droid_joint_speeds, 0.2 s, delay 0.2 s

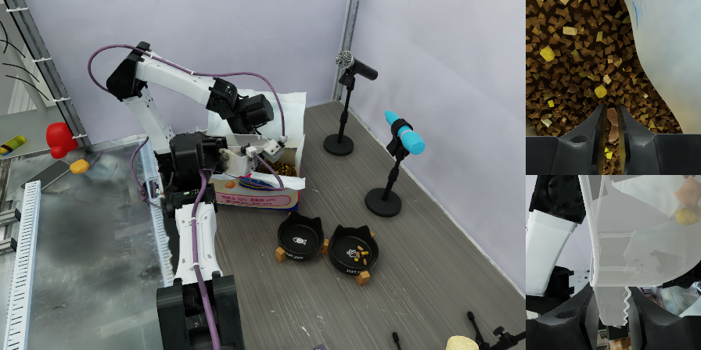R joints 81 71 53 6 20 85, 86 113 312, 47 86 -19, 4 -23 -97, 26. L joints -27 74 51 -42 14 26, 230 154 113, 26 -42 -87, -84 -54 1, 9. Camera 8 -529 843, 24 65 -72, 94 -34 0

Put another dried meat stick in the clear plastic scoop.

[0.00, 0.00, 0.00, 0.00, 0.00, 0.00, 1.00, 0.02, -0.02, 0.32, -0.32, 0.01, 0.02, 1.00]
